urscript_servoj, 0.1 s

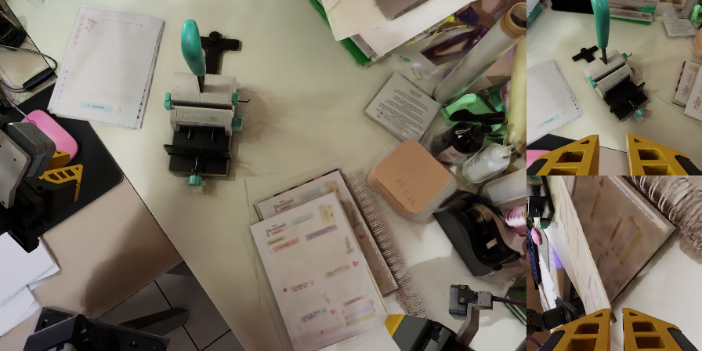R joints -44 75 27 -66 -49 -37, 148 -199 64, 32 73 -60, -15 -59 -79, 4. L joints 37 54 59 -64 47 49, 231 250 254, 72 -38 -58, -45 -89 1, 14. Camera 156 4 758, 23 5 -97, 23 -97 0
servoj([-0.7651, 1.3153, 0.4776, -1.1539, -0.8502, -0.6408]) # right
rq_move(243) # right
servoj([0.6374, 0.9358, 1.0321, -1.1164, 0.8225, 0.8566]) # left
rq_move(216) # left

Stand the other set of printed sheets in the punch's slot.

servoj([-0.6559, 1.2695, 0.5841, -1.3683, -1.0103, -0.5401]) # right
rq_move(255) # right
rq_move(217) # left
